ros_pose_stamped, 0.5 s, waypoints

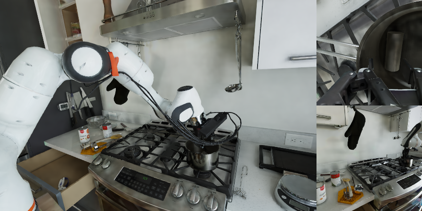R 710 -288 135, 37 -15 -92, -85 34 -40, 47. Camera -3 -559 546, 75 61 -24, 62 -78 -7
pose: {position: {x: 0.7099, y: -0.2882, z: 0.1352}, orientation: {x: -0.548, y: 0.811, z: -0.171, w: 0.113}}
gripper: {position: 0.0466}

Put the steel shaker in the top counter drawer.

pose: {position: {x: 0.7112, y: -0.2883, z: 0.0878}, orientation: {x: -0.547, y: 0.812, z: -0.172, w: 0.115}}
gripper: {position: 0.0463}
